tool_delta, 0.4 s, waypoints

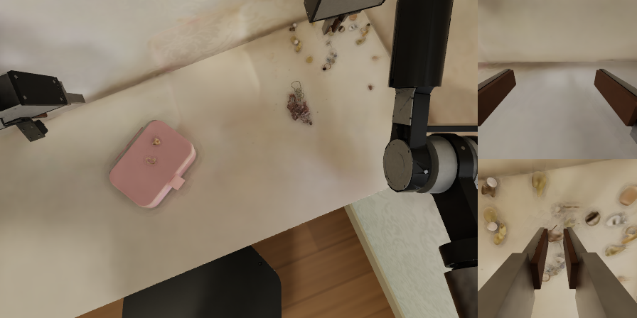R 183 578 398, -1 100 8, 97 -1 24, 13. L -342 499 193, 6 94 35, -95 16 -27, 74. Camera 620, -3 98 18, 100 3 0

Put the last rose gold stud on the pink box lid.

R482393485502501473498 L500500500500500500501
